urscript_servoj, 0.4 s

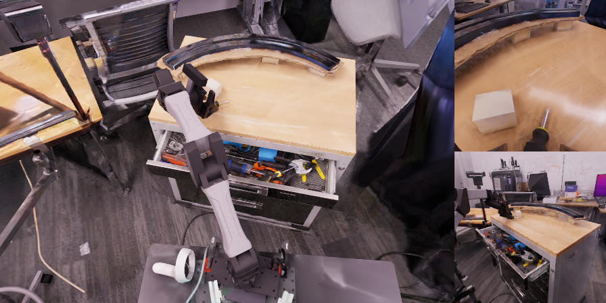R joints 38 140 134 -56 62 59, 503 230 24, 72 -56 -41, -61 -79 1, 65. Camera -200 5 854, 53 12 -84, 22 -97 0
servoj([0.6700, 2.4440, 2.3359, -0.9835, 1.0835, 1.0218])
rq_move(30)

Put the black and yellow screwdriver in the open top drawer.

servoj([0.6699, 2.4414, 2.3359, -0.9828, 1.0837, 1.0217])
rq_move(35)
